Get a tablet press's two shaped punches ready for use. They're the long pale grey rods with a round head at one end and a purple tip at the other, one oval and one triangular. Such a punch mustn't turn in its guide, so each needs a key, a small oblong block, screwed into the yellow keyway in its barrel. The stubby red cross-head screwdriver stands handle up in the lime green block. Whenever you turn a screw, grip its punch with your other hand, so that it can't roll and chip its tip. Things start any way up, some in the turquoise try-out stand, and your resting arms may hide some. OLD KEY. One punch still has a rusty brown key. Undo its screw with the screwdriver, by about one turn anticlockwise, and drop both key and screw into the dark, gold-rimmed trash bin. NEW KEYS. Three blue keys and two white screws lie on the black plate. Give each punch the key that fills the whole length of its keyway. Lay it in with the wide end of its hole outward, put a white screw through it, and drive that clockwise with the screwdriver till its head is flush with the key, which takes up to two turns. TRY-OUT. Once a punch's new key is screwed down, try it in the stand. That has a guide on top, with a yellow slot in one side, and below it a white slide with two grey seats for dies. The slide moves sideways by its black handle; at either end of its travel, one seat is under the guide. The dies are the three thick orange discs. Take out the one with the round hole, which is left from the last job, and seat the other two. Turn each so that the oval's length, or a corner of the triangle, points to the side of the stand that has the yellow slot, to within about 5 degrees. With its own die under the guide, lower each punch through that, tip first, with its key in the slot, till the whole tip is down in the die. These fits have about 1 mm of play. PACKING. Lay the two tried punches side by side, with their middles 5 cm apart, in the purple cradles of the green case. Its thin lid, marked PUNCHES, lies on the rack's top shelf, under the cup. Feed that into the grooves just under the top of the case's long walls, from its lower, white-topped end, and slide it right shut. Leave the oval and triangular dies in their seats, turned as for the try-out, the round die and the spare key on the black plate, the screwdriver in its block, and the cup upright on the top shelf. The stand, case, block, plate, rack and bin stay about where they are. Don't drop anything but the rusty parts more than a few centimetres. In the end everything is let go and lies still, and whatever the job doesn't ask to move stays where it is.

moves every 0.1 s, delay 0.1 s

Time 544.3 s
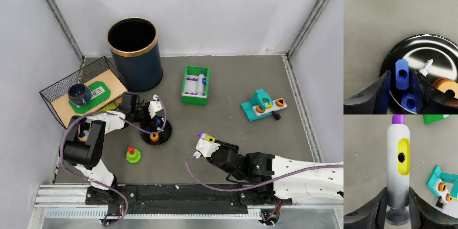C561 R540711329469561573540439568032 L476734370572563529533505406035

L498504498
L498505498
L498504498
L499503499
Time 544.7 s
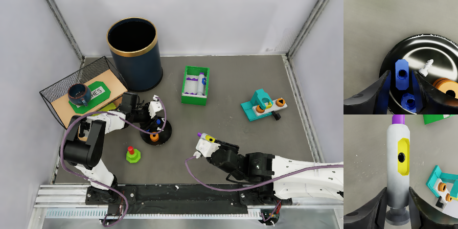C561 R540711329469561573540439568032 L475735369572563528533505406035

L499502500
hold
L499501501500499500465
L499500501500499500465
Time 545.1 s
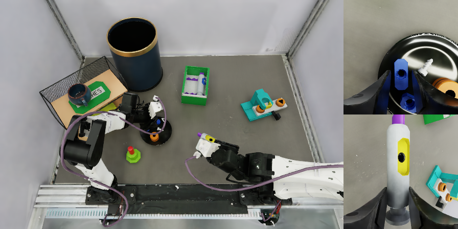C561 R540711329469561573540439568032 L475735369572563528533504406023

L499500501500499500477
L499500501500499501480
L499500501500499501480
L499500501500499501480
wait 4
L500484500
L501468499
L516456490499507500490
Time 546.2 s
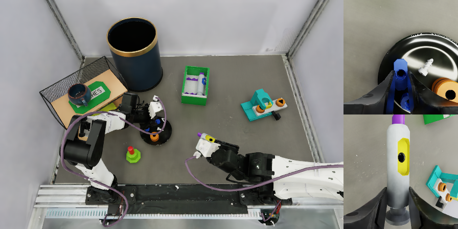C561 R540711329469561573540439568032 L474735369570565529535504406020

L533444483500515498490
L549444474499523497490
L558450462497528497490
L559454455495531497490
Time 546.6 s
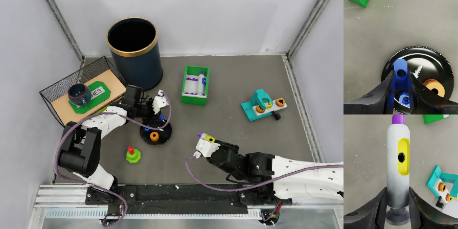C561 R540711329469561573540439568032 L485720366573565521522506403020

L559453453494532497490
L560452452494532496490
L559455451493533496490
L552465452492530496490
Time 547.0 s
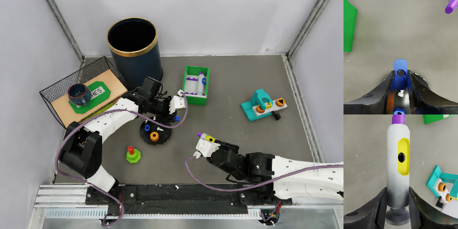C561 R540711329469561573540439568032 L503707357576565500495506400020

L544472455491527497490
L539475458492525497490
L539476459492524496490
L541477459492525495490
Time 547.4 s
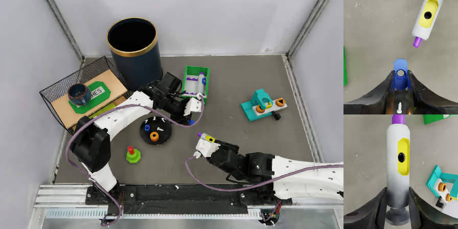C561 R540711329469561573540439568032 L516701349573565482474503404020

L539479460492524495490
L536485462492523495490
L530490464492520495490
L525493466493518496490
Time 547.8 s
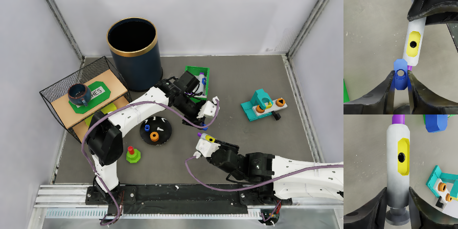C561 R540711329469561573540439568032 L527699342569564467457500410020

L521493470493516495490
L518491474494514495490
L513493478494511495490
L509495480494508495490
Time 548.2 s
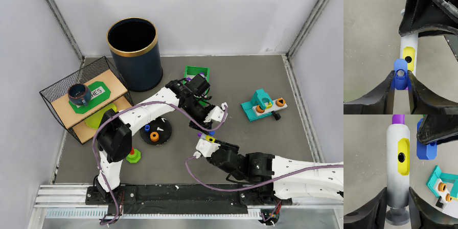C561 R540711329469561573540439568032 L532700338566564460449499414020

L506496482494507495490
L506498482494507495490
L506501482494507495490
L507503482494506495490
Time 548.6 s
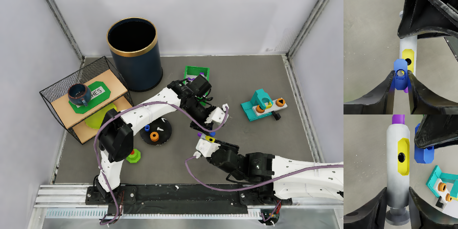C561 R540711329469561573540439568032 L532701338565564459448499415020

L507502483494506495490
L507498484495506495490
L507495484495506494490
L506495484494506495490
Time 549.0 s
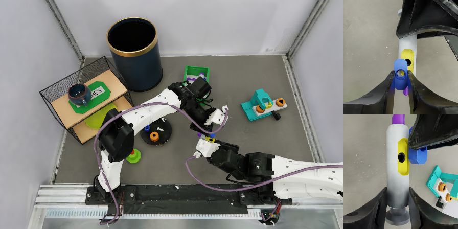C561 R540711329469561573540439568032 L532703338565564459448499415020

L506495484494506495490
L506494484494506495490
L505495485495505496490
L503496488495504497490
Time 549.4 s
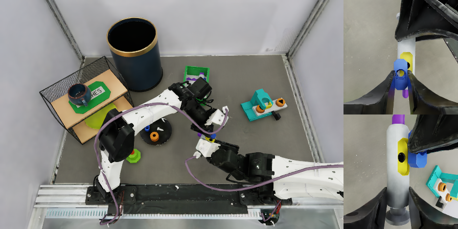C561 R540711329469561573540439568032 L533702336565562456445498416020

L501497493497502498490
L500499497
hold
hold
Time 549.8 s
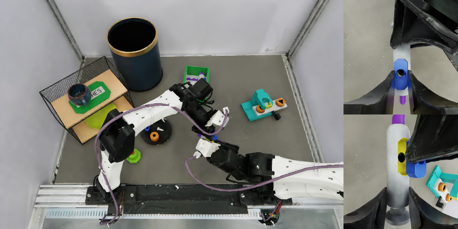C561 R540711329469561573540439568032 L534701334566559453443497418020

L498501500
hold
hold
L500499502
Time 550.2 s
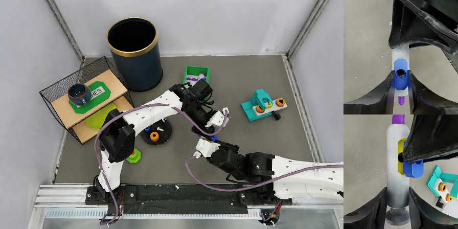C561 R540711329469561573540439568032 L534702333565559452443497418020

L500498502
L500498502
L500498502
L499501501503500498490
L499504499506499496490
L499504499506499496490
L500499500507499495490
R500498501 L501496501505499497490
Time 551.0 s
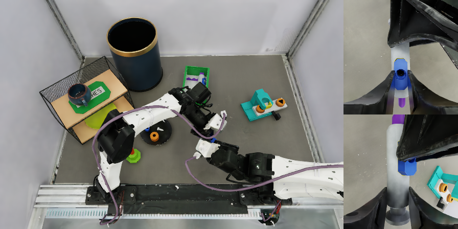C561 R540711329468562572539439569032 L533705333567558454443500418020

R500498501 L502499501504499498490
R500498501 L502500501504499499490
R501498502 L501499501504500499490
R500498502 L501499501504500500490
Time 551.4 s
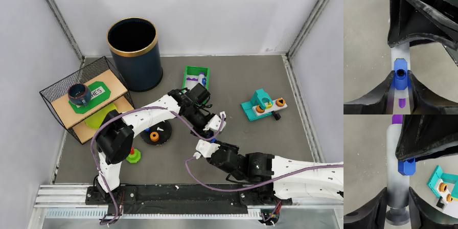C561 R540711329469562572539439569032 L533706333568558454443501418020

R499497502 L500498501503499500490
R499497502 L500498501503499500490
R499497502 L500498501503499500490
R499498501 L500498501503499500490
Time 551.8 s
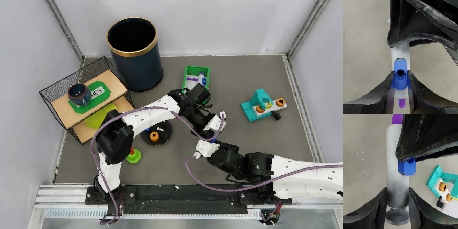C561 R540711329470562573539439569032 L534706333568557454443502418020

R499498501
R498498501
R498499500
hold
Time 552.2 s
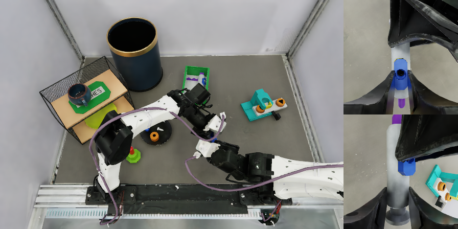C561 R540711329470561573540438568032 L534705333568558456444504417020

hold
hold
hold
L500501500500500500514
L500501500500501500510
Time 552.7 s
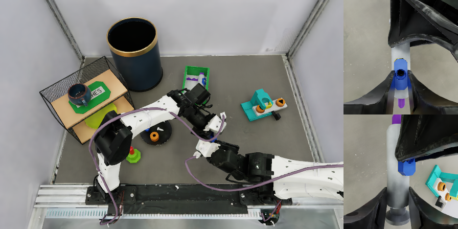C561 R540711329470561573540438568032 L534705333568559457444504417020

L500501500500500500509
hold
R502502499
R502502499
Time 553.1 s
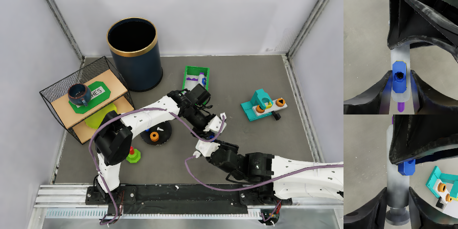C561 R540710330469560574541438567032 L533706333568559456444504417030

R502502499
R502502498
R502502499
R502502499
R502502499
R502501499
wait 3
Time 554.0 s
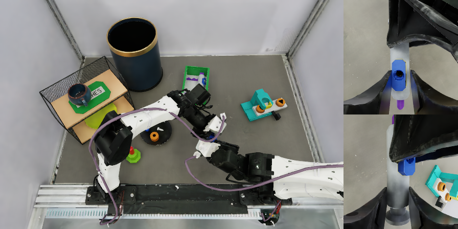C561 R540711330470561574540438567032 L533706333568559456444504417030

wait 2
L497483502
L493467503
L480467510501497502500
L468473515503496502500
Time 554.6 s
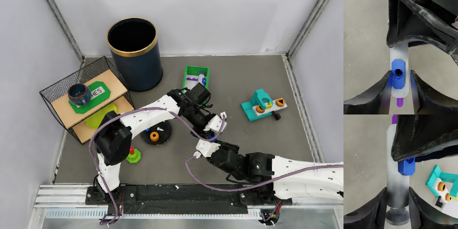C561 R540711329469561573540438568032 L533701333568559456444504417030

L455486519503494504500
L462495515502495504500
L462508511501496506500
L462518510501497507500
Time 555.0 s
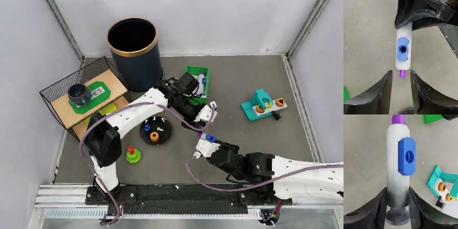C561 R540711329469561573540438568032 L523696340571561464451506413030

L457523513501497507500
L463518512501497506500
L464517514502497504500
L465519511502498504500
